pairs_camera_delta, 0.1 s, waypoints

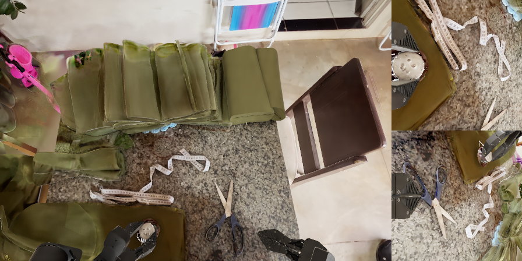R 201 312 700, -66 -7 75, 47 -82 33, 0. L -155 316 747, 32 -11 94, 82 54 -21, 44. Camera 868, 0 -37 -93

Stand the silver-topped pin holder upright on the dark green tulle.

R: position x=-1 y=+1 z=+1 rotation rx=+0.0 ry=+0.1 rz=+0.5 | L: position x=-2 y=+11 z=+18 rotation rx=-0.4 ry=-0.3 rz=-0.4 grip=-44
